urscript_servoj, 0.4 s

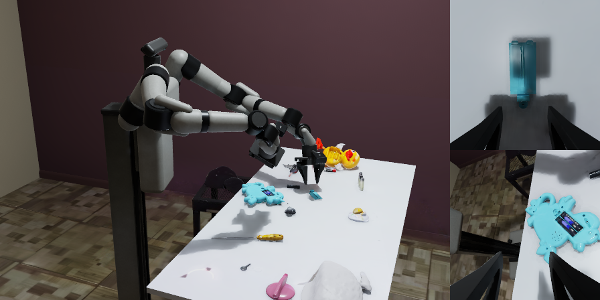R joints -56 65 -49 -104 44 34 -81, 441 -142 188, -30 73 -62, 88 -4 -47, 43. L joints -52 14 -48 -71 0 55 -57, 614 36 44, 11 -28 -95, -92 -39 1, 42. Torso joints 702. Base. Camera 594 -1749 807, -16 93 -34, 99 17 0
servoj([-0.9743, 1.1358, -0.8570, -1.8197, 0.7698, 0.5917, -1.4211]) # right
rq_move(132) # right
servoj([-0.9093, 0.2359, -0.8356, -1.2328, -0.0028, 0.9594, -0.9928]) # left
rq_move(136) # left
set_torso([0.702])
set_base([0.000, 0.000, 0.0000])

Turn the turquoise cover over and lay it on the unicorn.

servoj([-0.9743, 1.1358, -0.8566, -1.8197, 0.7700, 0.5917, -1.4223]) # right
rq_move(130) # right
servoj([-0.9000, 0.2024, -0.8238, -1.1868, -0.0245, 0.9379, -0.9792]) # left
rq_move(167) # left
set_base([0.000, 0.000, -0.0004])
